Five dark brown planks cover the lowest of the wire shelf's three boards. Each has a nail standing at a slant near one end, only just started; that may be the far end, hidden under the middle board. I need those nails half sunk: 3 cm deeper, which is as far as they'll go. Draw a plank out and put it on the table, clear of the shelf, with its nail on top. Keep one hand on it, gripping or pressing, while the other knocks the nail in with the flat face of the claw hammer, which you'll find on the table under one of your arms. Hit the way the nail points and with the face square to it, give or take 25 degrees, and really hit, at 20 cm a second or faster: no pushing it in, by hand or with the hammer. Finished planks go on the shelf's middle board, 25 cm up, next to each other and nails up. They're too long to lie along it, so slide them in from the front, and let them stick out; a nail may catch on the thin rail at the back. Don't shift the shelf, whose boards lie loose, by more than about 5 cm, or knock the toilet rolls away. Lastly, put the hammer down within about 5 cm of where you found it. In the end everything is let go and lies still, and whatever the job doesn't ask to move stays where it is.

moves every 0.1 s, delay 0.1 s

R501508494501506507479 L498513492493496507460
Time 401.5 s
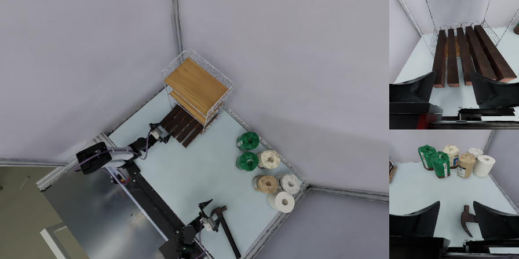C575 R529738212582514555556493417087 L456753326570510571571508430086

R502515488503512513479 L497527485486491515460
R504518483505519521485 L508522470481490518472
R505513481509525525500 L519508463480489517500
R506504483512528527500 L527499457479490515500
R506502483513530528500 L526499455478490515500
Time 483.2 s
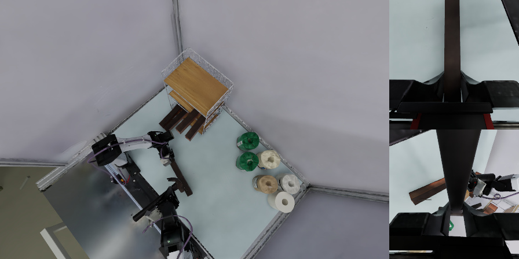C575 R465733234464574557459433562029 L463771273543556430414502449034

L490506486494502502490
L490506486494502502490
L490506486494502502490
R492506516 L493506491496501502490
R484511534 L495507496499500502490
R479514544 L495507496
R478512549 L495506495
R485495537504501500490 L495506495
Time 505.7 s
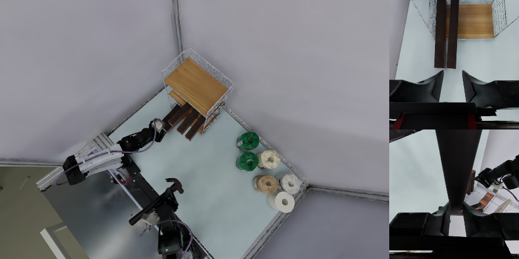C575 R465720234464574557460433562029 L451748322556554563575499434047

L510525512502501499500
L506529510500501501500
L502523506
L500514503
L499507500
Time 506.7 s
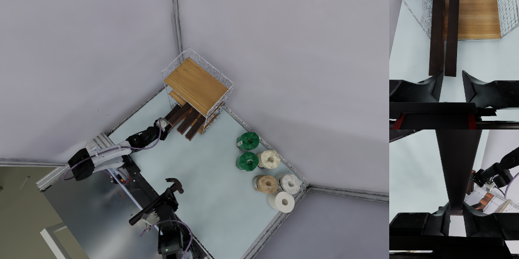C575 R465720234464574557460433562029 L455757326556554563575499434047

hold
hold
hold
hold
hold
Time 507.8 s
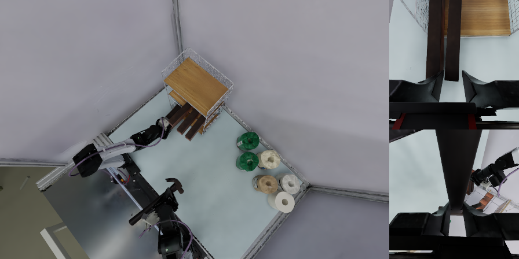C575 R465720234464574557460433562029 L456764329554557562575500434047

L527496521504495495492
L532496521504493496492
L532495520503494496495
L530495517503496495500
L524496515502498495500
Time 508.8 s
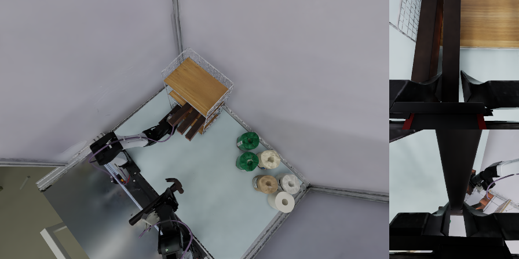C575 R465720234464574557460433562029 L466771337551556565578501437039

L512490504501499497500
L511491504501499497500
L508494503
L504498501
L503499500
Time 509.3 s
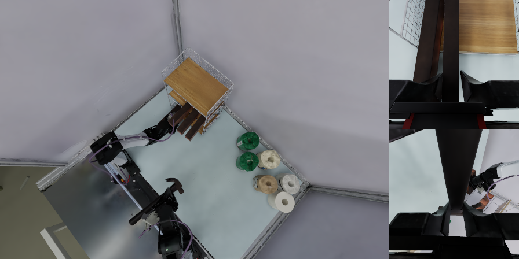C575 R465720234464574557460433562029 L468769339552554566578500438039

L502499499
L501500498
L501501498
hold
hold
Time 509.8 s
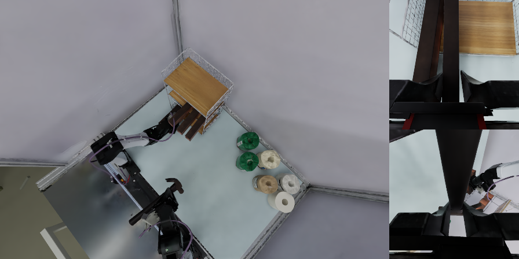C575 R465720234464574557460433562029 L468768339552554566579500438039

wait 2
L499501499500500500460
L499501499500501500460
L500501499500501500468
L499501499500501500467
L499501499500501500467
L499497499
L498492499502500499490
L496487496
L494482493503499499490
L489479486503499499490
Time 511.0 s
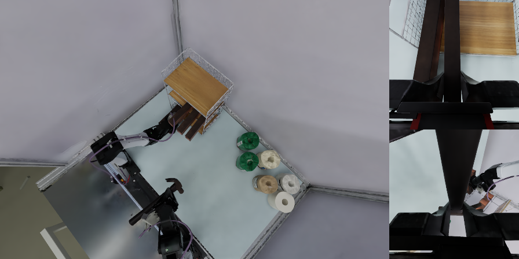C575 R465720234464574557460433562029 L468768338552554566579500439034

L485476480504498498490
L472479472504496497490
L462482466504494497490
L453486459504494497490
L449488456504494498490
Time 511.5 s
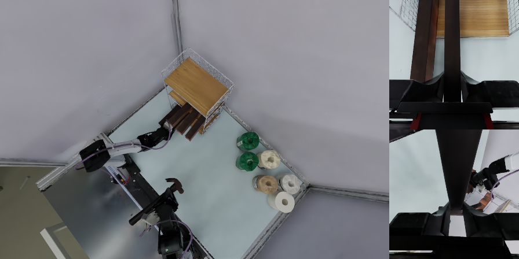C575 R465720234464574557460433562029 L460766325552557563576502435034

L458489453504503497490
L468489452504510496490
L488487458504523494490
L504487462503532493490
L513488469503538494490
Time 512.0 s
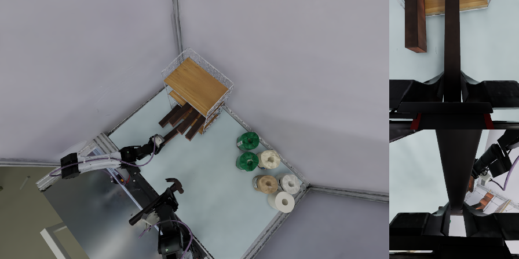C575 R465720234464574557460433562029 L448764303565555553563500423034

L517489471503542494490
L517488473504543493490
L518485473505544490490
L518483472505545489490
L518483471505546489490
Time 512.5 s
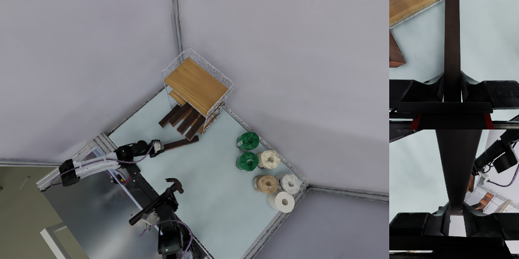C575 R465720234464574557460433562029 L449765293581556518524497403034

L518483471505546489490
L519479472505546487490
L521472474504546485490
L521471475503547485490
L518473473502547486490
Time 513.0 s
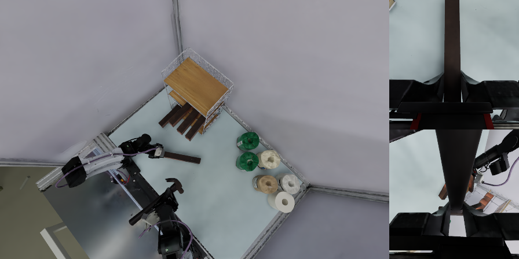C575 R465720234464574557460433562029 L451768284579558477477493403034

L515477471501546486490
L511479468499546487490
L509480465496546489490
L511480464495544490490
L512479464493541490490
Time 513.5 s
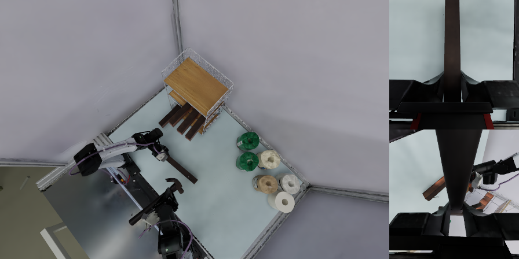C575 R465720234464574557460433562029 L457766279559558444433496426034

L510485470492530491490
L509491476492520493490
L504497481491510494490
L503499485492504495490
R500507503501500500490 L503501487492501496490
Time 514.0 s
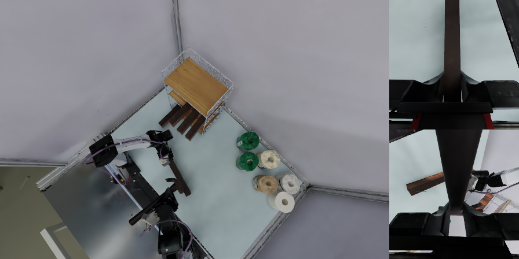C575 R465720234464574557460433562029 L461768274541559430414500450034

R499514505503500501490 L501505488493500497490
R499522505 L495511486492500500490
R499524503 L491514485491500503490
R500522502501500500490 L490511487492500503490
R500520501501500500490 L490507488493500504490
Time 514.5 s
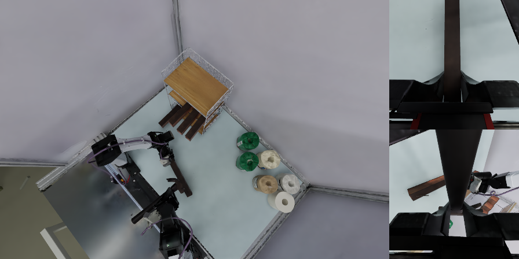C575 R465729233464575556459434563029 L463771273543556429414503450034

R499511502 L489506489494501504490
R499504503 L489506489494501504490
R499497503 L488506489494501504490
R499495504 L489506489494501504490
R499497503 L488506489494501504490
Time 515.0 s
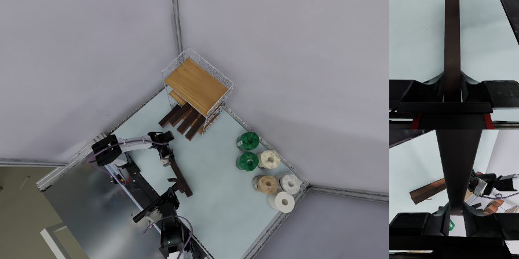C575 R465733233464575556459434563029 L463771272543555429414503450034

R499498502 L488506489494501504490
R500498501 L488506489494501504490
L489506489494501504490
L488506489494501504490
L489506489494501504490
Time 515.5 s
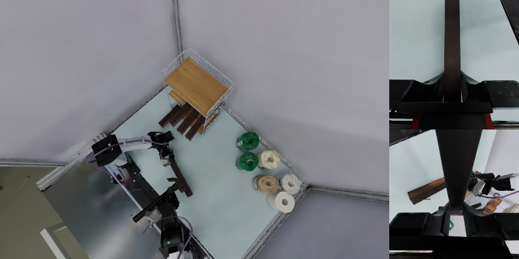C575 R465733234464574557459433562029 L463771272543555429414503450034

L489506489494501504490
L488506489494501504490
R492506516 L492506493497500503490
R484512532 L495507498499500503490
R480515542 L495507497
R480514546 L495507497
R488499535503503501490 L495507497
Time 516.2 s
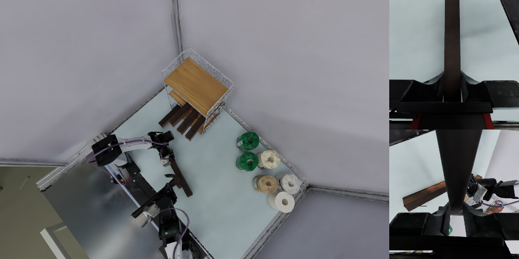C575 R460740239463577553457436563029 L463771272543555429414503450034

R494484527506503502490 L495507497
R520514489507503502490 L495507497
R545552454506503502490 L495506497
R529535468502502501490 L495506497
R505498499498502499490 L495506497
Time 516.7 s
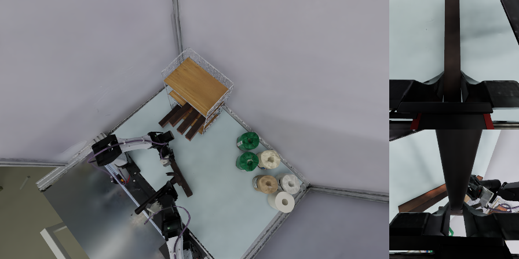C575 R464748237462572558459431559029 L463771272543555429414503450034

R477460536497502500490 L494507499
R470452543 L493507500500499503490
R482462529 L493507500500499503490
R496480513498504500490 L493507500499499503490
R529536470495504499490 L493506500500499503490
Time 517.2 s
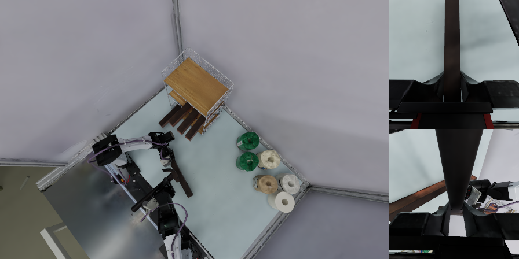C575 R458737246461570559458429557029 L464771272543555428413503450034

R553581436493504498490 L493506499500499503490
R535555456494503498490 L493506499500500503490
R505504496494502498490 L493506499500500503490
R476459536497501500490 L492507501500499503490
R470451544 L491507500500500503490
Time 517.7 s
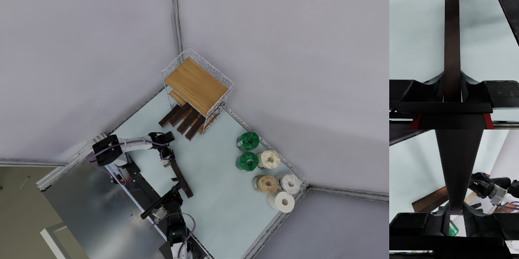C575 R466751235463574557458433561029 L464771271543554428413503450034

R483461529 L491507500500500503490
R496480512498504500490 L491506500500500503490
R528537469495505499490 L491507500500500503490
R553582435493504498490 L491506500500500503490
R535555456493503499490 L491506500500500503490
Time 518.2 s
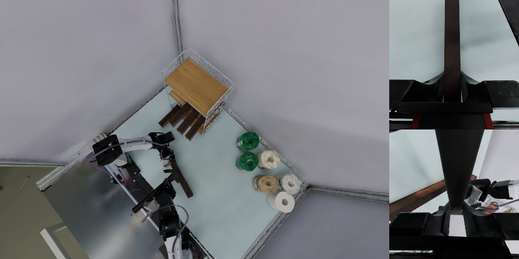C575 R461742242461570560459429557029 L464771271543554428413503450034

R506504496494502498490 L492506500500500504490
R481454528497501500490 L492506501501499504490
R481444526 L492506502502499504490
R501450499500503501490 L492506502502499504490
R519467475497504500490 L491507502501499505490
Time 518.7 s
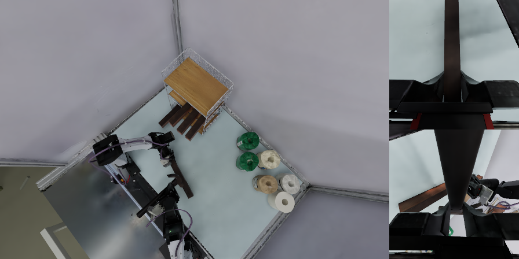C575 R463741239461571558458430557029 L464771271544553427413503450034

R522490470494504499490 L491507502501499505490
R517499476492503499490 L491507502502499504490
R508505489493501499490 L491507502502499504490
R503508495494500499490 L491506501501499504490
R502505497495500499490 L491506501501499504490
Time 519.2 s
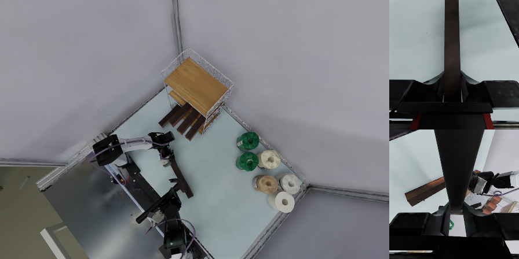C575 R467735233463572559460430559029 L464771271544553427413503450034

R501503499496500499490 L491506501501499504490
R501503500497500500490 L491506501501499504490
L492506501501500504490
R500495502 L492506501501500504490
R500492503 L492506501502500504490
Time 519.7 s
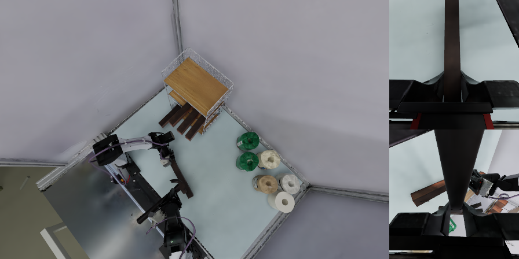C575 R468738231464575555459434563029 L464771271544552427413504450034

R499493503 L493506502502500504490
R499495502 L493506502502500504490
L493506502502500504490
L493506502502500504490
L493506502502500504490
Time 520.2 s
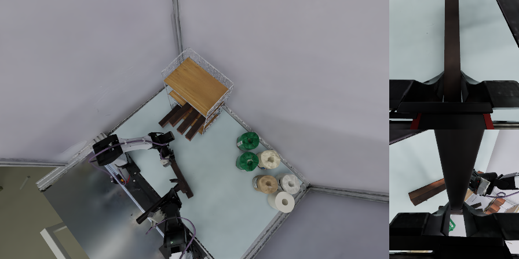C575 R468736232463574556459433562029 L464771271544552427413504450034

R493505512 L496506501501500502490
R486510524 L499505500500500501490
R483513532 L499505500
R481510535 L497506499
R487500525505502500490 L497506500
R493492517506503501490 L497506500
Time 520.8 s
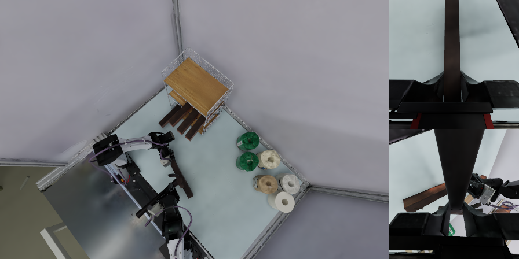C575 R464743239463577552458436564029 L464771271544552427413504450034

R521525480506503501490 L497506500
R545562447504503500490 L497506500
R530543462502502500490 L497506500
R503506493498502498490 L497506500
R472466530 L497506500
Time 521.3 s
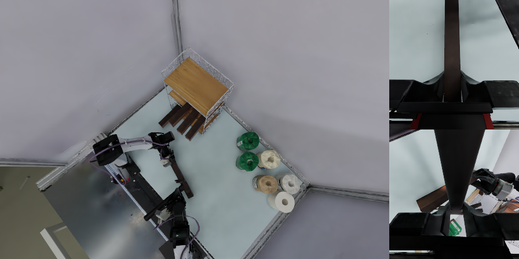C575 R472752231464573558460432561029 L465771271544552427413503450034

R467458537 L497506500
R482469524 L497506501
R497487508499504499490 L496506501
R528544465495505498490 L497506501
R551587430493504498490 L497506501
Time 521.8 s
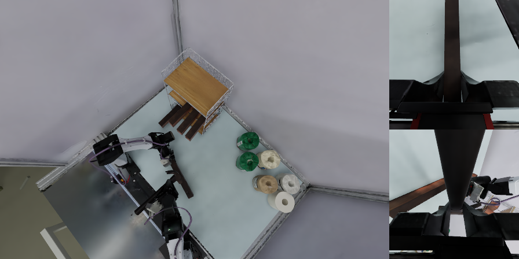C575 R462739243461570559458429556029 L465771271544552427413503450034

R534561451494503499490 L497506501
R504513489495502498490 L497506501
R476461522 L496506501
R475447523 L496505501
R496450499 L496505501
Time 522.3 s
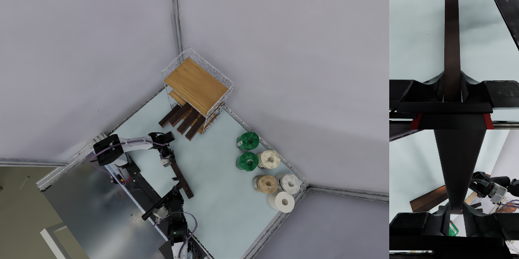C575 R468747235462574556458432560029 L465771270544551426413503450034

R514465477498505499490 L496505501
R517493469494504498490 L496506501
R514507471491504498490 L496505501
R508509484493502499490 L496505501
R503508492496501499490 L496505501
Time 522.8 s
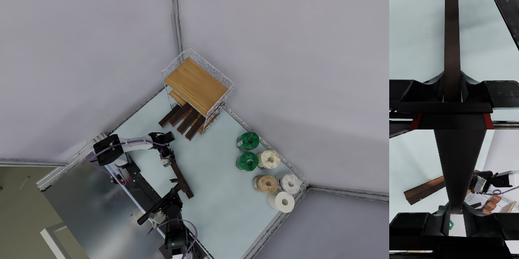C575 R469734232462572558459431559029 L465771270544551426413503450034

R502505496 L496505501
R502503497 L496505501
R501503498 L496505501
R501502498 L496505501
R500495497497502499490 L497494498496500502490
R498488496496502499490 L497483494491500502490
R495474499496502499490 L500471493488500501490
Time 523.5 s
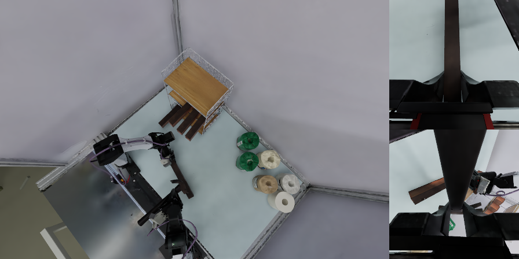C575 R469735231463574556459433562029 L465771270544551426413503450034

R491462505 L503458493485500499490
R487459509501501500490 L509447493486499497490
R487463510502500501490 L514437493487499494490
R492480505 L513432498489493491490
R497494502497502500490 L510428503490487489490
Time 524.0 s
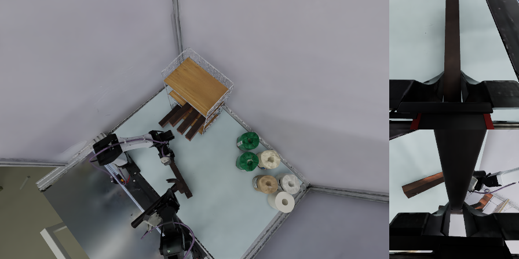C575 R466720233463572558459431559029 L463767271541551425414494449034

R499503500496502499490 L500433511491477489490
R499505500496502499490 L489442517490470491490
R498501501 L480455518490465494490
R498498503 L480460520491464494490
R498497503 L484461520493464493490
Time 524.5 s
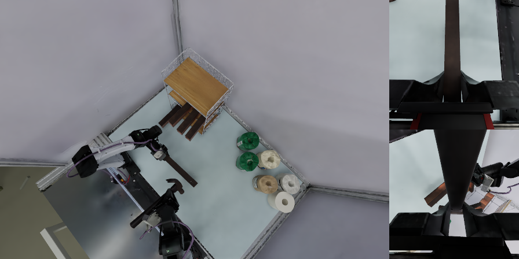C575 R466720233464574556459433562029 L456755279566550444437495422034

R499498503 L485461521494464492490
L486461523496464491490
L486462524497463491490
L485463525498463491490
L484465525498462492490
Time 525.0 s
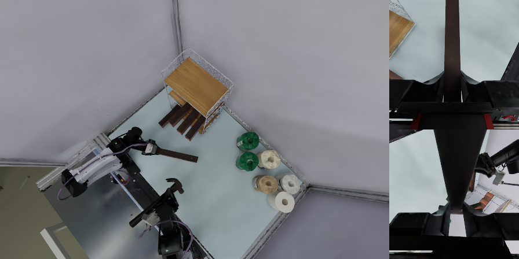C575 R465720233464574556460433563029 L445750288585551484483496401034

L482466527498461492490
L481465529499460491490
L480463532501459490490
L479459535503459489490
L479452536505459488490
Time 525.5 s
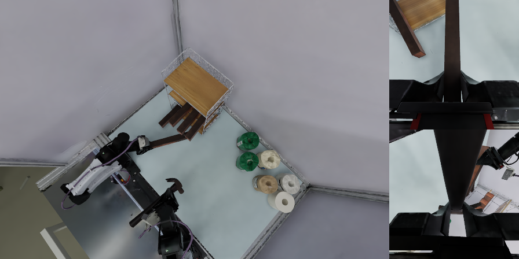C575 R465720233464574556460433563029 L434747298580554526533496406034

L478444536506460487490
L484425532508466487490
L491408528510473486490
L503398520511483487490
L511398514510489487490
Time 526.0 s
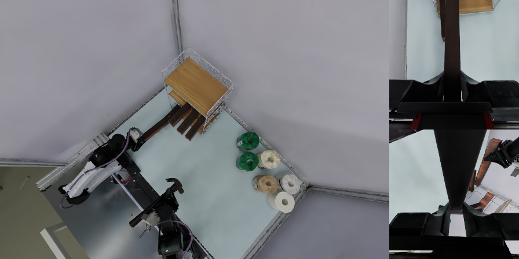C575 R465720233464574556460433563029 L423739306558560555570499428034

L516407507509493488490
L517414503508494488490
L520422501508496488490
L523427499508498486490
L519440502508498484490
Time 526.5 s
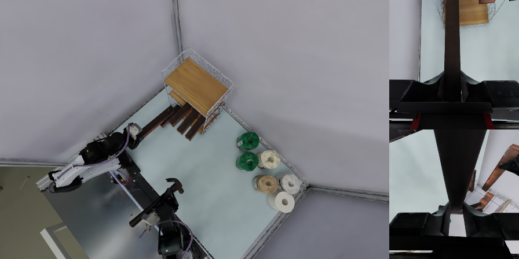C575 R465720234464574557460433562029 L427718306553562557571505429034

L513450504507497483490
L508458505506496482490
L507458505507496481490
L510456505507497480490
L511455505508497480490
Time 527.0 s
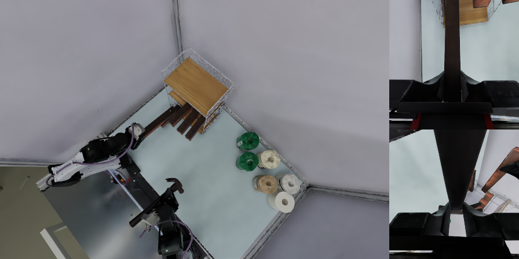C575 R465720234464574557460433562029 L428716305551565557570508429034

L511457505507498480490
L511465506506498484490
L512476505505500488490
L512486504503500492490
L510492504502501495490
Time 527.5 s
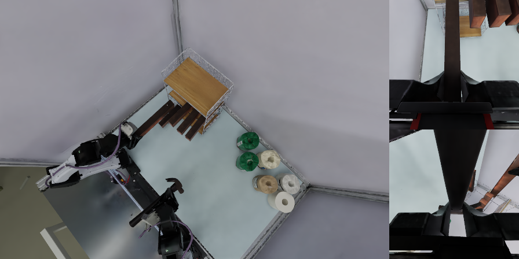C575 R465720234464574557460433562029 L429706306558553562573501431034

L507495503501501497490
L505498501
L504500500
L502502499
L501502499
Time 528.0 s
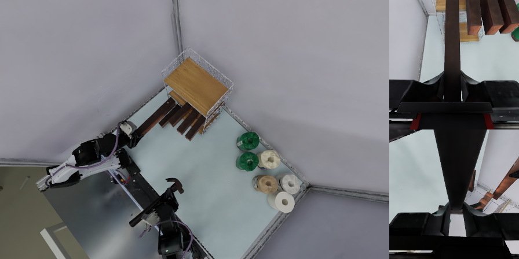C575 R465720234464574557460433562029 L431704307560550563573499432034

L500502499
L500502499
hold
L499502500
L499502500
hold
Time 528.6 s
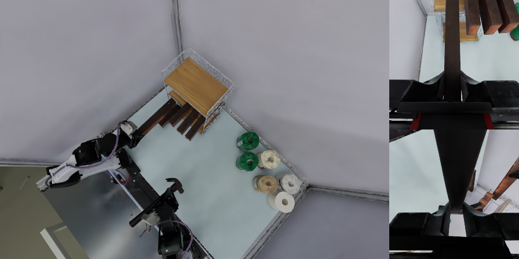C575 R465720234464574557460433562029 L431704306561550562572498431034

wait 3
L507498503504500497490
L515494506507502493490
L524495511506504493490
L530496515504505494490
L533493521502505495490
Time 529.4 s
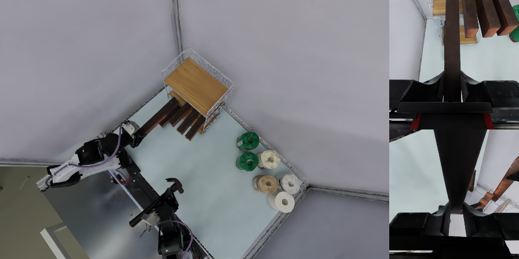C575 R465720234464574557460433562029 L435704308563546562571499429034

L535494527502503496490
L538496532501503498490
L540493534501503497490
L540489536501503496490
L539480537503503494490
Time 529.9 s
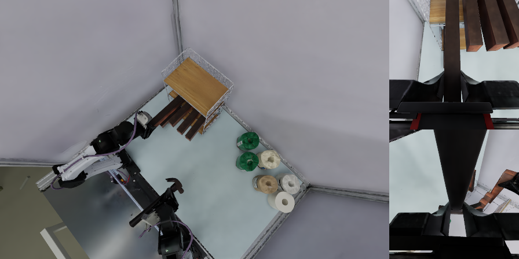C575 R465720234464574557460433562029 L446709320561551561571499430034

L538477535503502494490
L537479533501502496490
L535484527499502499490
L533489523496502501490
L528490519497502501490
